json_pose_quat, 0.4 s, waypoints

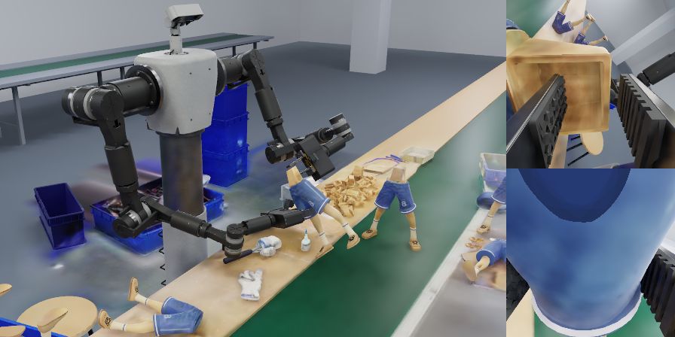R 535 24 226, 41 91 0, 87 -39 31, 59. L 484 21 366, -24 -95 -20, -65 1 76, 32. Camera 1326 -1485 1000, -52 78 -34, 83 56 0
{"right": {"position": [0.535, 0.024, 0.226], "rotation": [0.287, -0.524, -0.473, -0.648], "gripper": 0.059}, "left": {"position": [0.484, 0.021, 0.366], "rotation": [0.618, 0.692, -0.347, 0.137], "gripper": 0.032}}

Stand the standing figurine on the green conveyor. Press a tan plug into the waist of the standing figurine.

{"right": {"rotation": [0.287, -0.523, -0.473, -0.648], "gripper": 0.019}, "left": {"position": [0.486, 0.026, 0.368], "rotation": [0.619, 0.691, -0.347, 0.137], "gripper": 0.045}}
